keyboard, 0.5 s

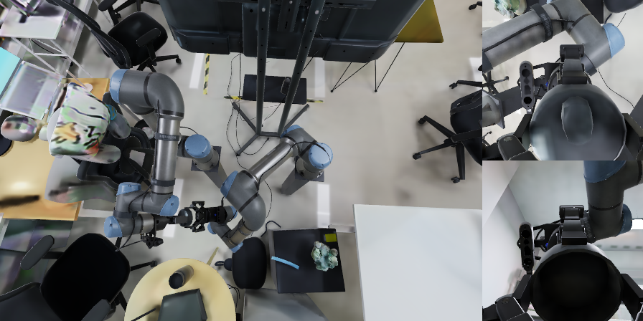R -302 999 30, -61 -78 -12, -4 -12 99, 80. L -304 1000 29, 61 78 12, -79 61 4, 80. Camera 2055, -5 96 29, 100 5 0

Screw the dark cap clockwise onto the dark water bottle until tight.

R> z8 L> x25
